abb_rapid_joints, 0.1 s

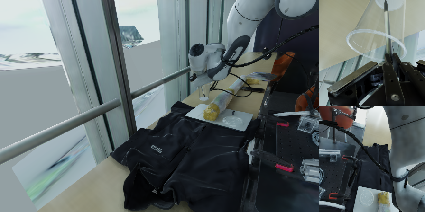R joints 8 59 -35 -84 -40 157 76, 742 -328 132, 25 -70 -67, 77 57 -30, 9. Camera 328 621 443, 58 -70 -42, -79 -60 -8
MoveAbsJ [7.9,58.8,-34.6,-83.7,-39.7,157.5,76.2], vmax, fine, tool0;
g_MoveTo 8.8;

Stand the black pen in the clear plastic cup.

MoveAbsJ [7.7,58.6,-34.2,-83.6,-39.3,156.8,75.1], vmax, fine, tool0;
g_MoveTo 28.2;
